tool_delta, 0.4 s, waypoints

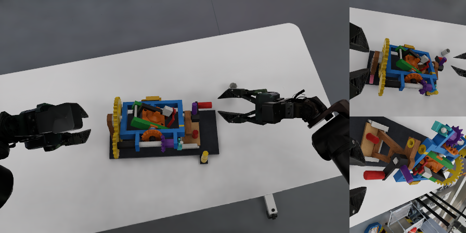R 134 950 409, -82 51 26, -3 -50 87, 36. L -210 783 290, 39 85 37, 20 31 -93, 29. Camera 1099, 0 93 37, 100 0 0

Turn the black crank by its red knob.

R498506455500500500501 L500500500500500500501
